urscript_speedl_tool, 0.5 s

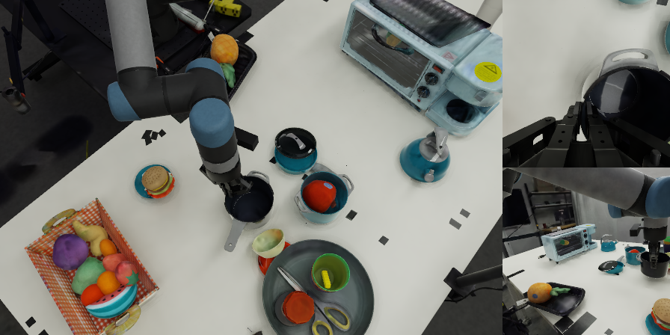R -52 874 388, 6 100 -3, 88 -7 -47, 6. Camera 971, 0 89 46, 100 0 0

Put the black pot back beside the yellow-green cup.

speedl(in_tool([0.006, 0.007, 0.034, 0.01, 0.00, 0.02]), a=5)
rq_move(254)
